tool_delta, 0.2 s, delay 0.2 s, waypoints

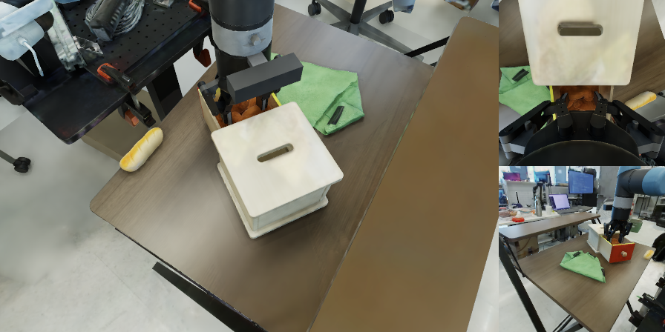R -10 454 336, 0 100 0, -91 0 -42, 51. Camera 537, 0 89 45, 100 0 0

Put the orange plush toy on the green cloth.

R499501503500499500449
